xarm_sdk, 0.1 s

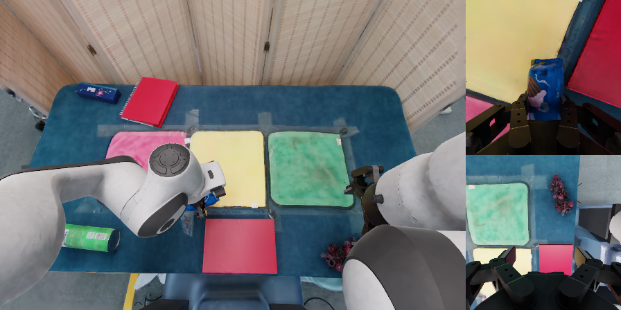R 337 -250 325, 4 -2 -100, -100 -1 -4, 85. L 413 85 72, 0 -1 -100, -93 -38 0, 38. Camera 264 -34 761, 40 3 -91, 3 -100 -2
right.set_servo_cartesian([337.2, -249.6, 325.2, -177.8, -1.3, -89.8])
right.set_gripper_position(849)
left.set_servo_cartesian([413.2, 85.1, 71.9, 179.8, -0.3, -67.8])
left.set_gripper_position(377)

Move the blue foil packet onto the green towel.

left.set_servo_cartesian([428.1, 53.8, 70.8, 179.8, -0.1, -67.8])
left.set_gripper_position(372)
